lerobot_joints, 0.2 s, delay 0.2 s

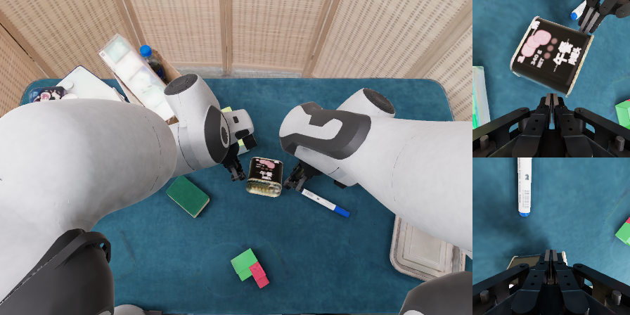R joints 21 7 -14 -146 35 137 46, 385 -143 79, -22 34 -91, -88 32 34, 1. L joints -30 14 4 -137 -43 140 34, 404 -12 79, -22 -36 -91, -90 -29 33, 1. Camera 152 -12 847, 36 2 -93, 5 -100 0
{"right_j1.pos": 21.0, "right_j2.pos": 7.2, "right_j3.pos": -13.6, "right_j4.pos": -146.4, "right_j5.pos": 35.1, "right_j6.pos": 136.6, "right_j7.pos": 45.6, "right_grip.pos": 2, "left_j1.pos": -29.6, "left_j2.pos": 14.2, "left_j3.pos": 3.8, "left_j4.pos": -136.5, "left_j5.pos": -42.5, "left_j6.pos": 139.8, "left_j7.pos": 34.0, "left_grip.pos": 2}

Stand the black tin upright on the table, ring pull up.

{"right_j1.pos": 21.3, "right_j2.pos": 7.1, "right_j3.pos": -13.3, "right_j4.pos": -139.7, "right_j5.pos": 32.8, "right_j6.pos": 129.4, "right_j7.pos": 49.5, "right_grip.pos": 0, "left_j1.pos": -30.3, "left_j2.pos": 13.4, "left_j3.pos": 3.9, "left_j4.pos": -131.9, "left_j5.pos": -38.9, "left_j6.pos": 133.3, "left_j7.pos": 28.2, "left_grip.pos": 0}
